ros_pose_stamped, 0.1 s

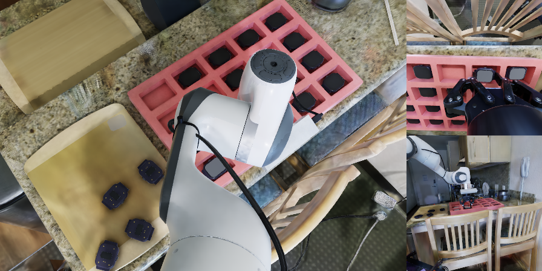R 597 -146 41, -1 0 -100, -60 80 0, 60. Camera 308 -38 848, 35 0 -94, 0 -100 0
pose: {position: {x: 0.5971, y: -0.1458, z: 0.0409}, orientation: {x: 0.315, y: -0.949, z: 0.000, w: 0.003}}
gripper: {position: 0.0599}

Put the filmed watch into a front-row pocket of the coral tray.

pose: {position: {x: 0.5956, y: -0.1447, z: 0.0503}, orientation: {x: 0.312, y: -0.950, z: 0.000, w: 0.008}}
gripper: {position: 0.0749}
